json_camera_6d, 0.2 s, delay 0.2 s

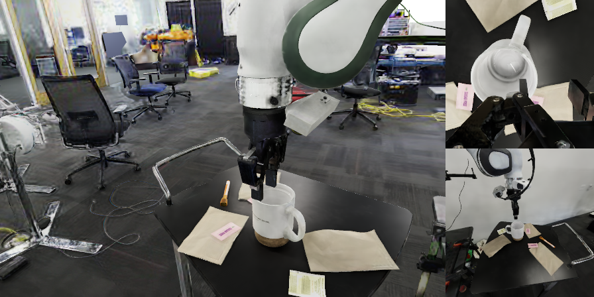R 79 75 578, 6 91 42, -58 37 -73, 50. Camera 470, -6 -91 -42
{"arm": {"position": [0.079, 0.075, 0.578], "rotation": [0.814, 0.198, -0.546, -0.578, 0.373, -0.726], "gripper": 0.050}}

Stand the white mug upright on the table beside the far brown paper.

{"arm": {"position": [0.088, 0.124, 0.610], "rotation": [0.815, 0.196, -0.545, -0.576, 0.376, -0.726], "gripper": 0.051}}
